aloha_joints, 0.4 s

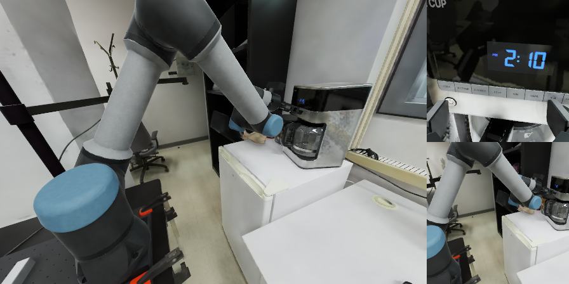R joints -174 -55 102 -203 -109 8, 756 137 260, 90 -23 -37, -25 -97 0, 85. Camera 162 -291 416, 35 84 -42, 91 -41 -7
[-3.031, -0.961, 1.775, -3.549, -1.908, 0.141, 1.00]

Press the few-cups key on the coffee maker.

[-3.036, -0.954, 1.762, -3.541, -1.903, 0.138, 1.00]
